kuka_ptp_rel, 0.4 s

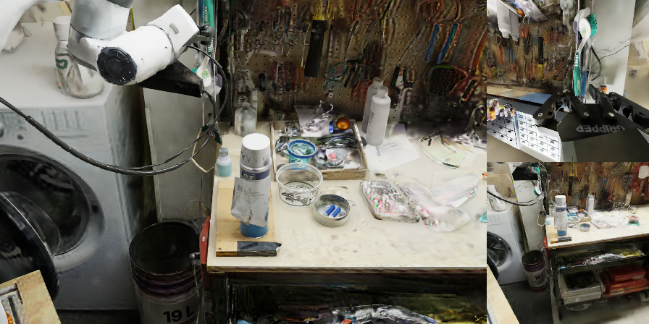R joints -10 -20 26 -124 109 152 -106, 604 248 425, 75 63 -18, -64 77 1, 45. Camera 117 -809 913, 40 70 -60, 87 -50 0

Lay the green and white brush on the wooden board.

PTP_REL {A1 -0.19, A2 5.30, A3 2.62, A4 4.65, A5 2.07, A6 3.44, A7 -3.25}
GRIP(45.3)
